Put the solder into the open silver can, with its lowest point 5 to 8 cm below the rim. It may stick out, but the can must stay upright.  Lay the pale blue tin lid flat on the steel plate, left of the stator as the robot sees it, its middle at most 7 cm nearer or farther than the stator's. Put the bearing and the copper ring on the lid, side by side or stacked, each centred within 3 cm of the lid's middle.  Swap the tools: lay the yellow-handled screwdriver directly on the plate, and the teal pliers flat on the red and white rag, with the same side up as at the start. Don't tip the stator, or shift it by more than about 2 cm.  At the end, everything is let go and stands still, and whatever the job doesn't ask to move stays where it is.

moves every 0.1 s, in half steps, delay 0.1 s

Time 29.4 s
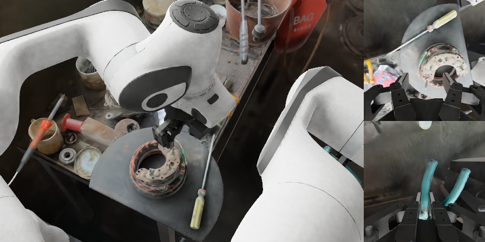C561 R582701339501600500436501423011e507608249 L497688347494600496436493424056e400611286

R396554642500490500490 L374502533496402511509
R394556649500490500490 L372508523497402512509
R397554650500492500490 L370514513499404512507
R400552651498492501490 L367518508500404513500
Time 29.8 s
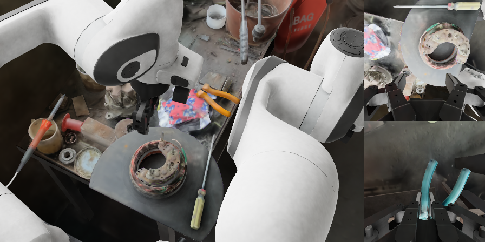C561 R566709357504600501443503418011e510608256 L480687356490599491480489403065e399612281

R399556645498492501490 L362524497500404515509
R397560641497490499490 L362526491502404519509
R390566634497490499490 L359530485505404520508
R384570627497490499490 L358532483505406522500
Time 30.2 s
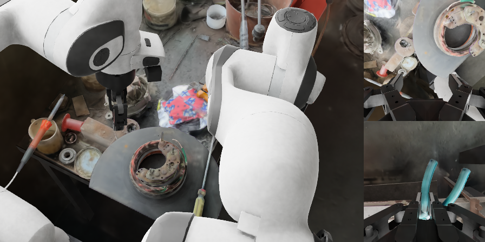C561 R549716375504600501449503414011e516610267 L463690359488598485529489405074e400615274

R377574620499490498490 L357534482505406522511
R374578615499492498490 L359538481505406522510
R372580609499492498490 L362562477505406520510
R369582608497492499490 L368584475505408520500
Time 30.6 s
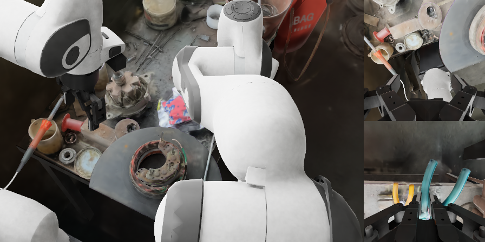C561 R530726389506600502455504411011e520613280 L444695360485597480571496430084e403618266

R386592596497494499490 L399626471503428516500
R402604589499496498490 L433658473505448511500
R437614568 L468682473505470506500
R464618552500500500490 L489692472502484505500
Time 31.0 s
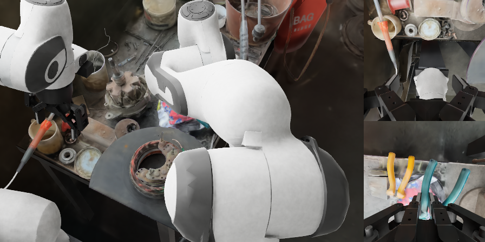C561 R512738399507600501461504408011e522620293 L429712358486596475591503459085e408619263

R487588539 L504696474502492504500
R499554531 L511696475
R502522528 L512680479496496500500
R500506524 L512664479494496501500
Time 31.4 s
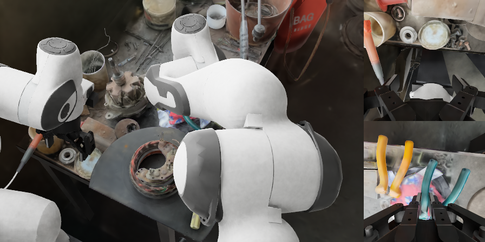C561 R509751402505600501462503407011e525626302 L428739356484596478592506462085e411614273

R497500521 L512612483491496500500
R496504515 L509566487494496501500
R497508508 L506530493
R501510502 L503508501
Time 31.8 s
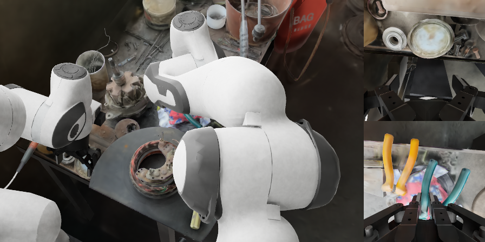C561 R509750405506600503461505408011e524627303 L430755354485595474592505462085e415609292

R504508498 L502500504
R505502496
R503498497
R501496497
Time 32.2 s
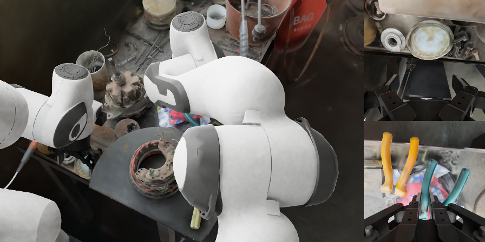C561 R509752405507600502460504408011e524628304 L430756354485595474593505463085e415609294

R499496498
R498496496
R498496496
R498496496
R498496496
R498496496
R498496496
R501496497
R501498497
hold
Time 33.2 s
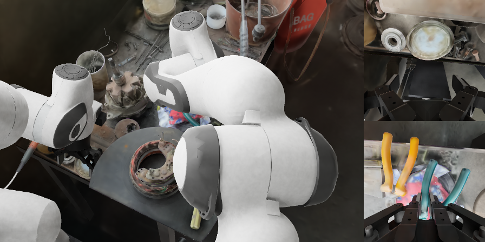C561 R509751406507600501461504408011e524628304 L430756354485595474593505463085e415609294

hold
hold
hold
hold
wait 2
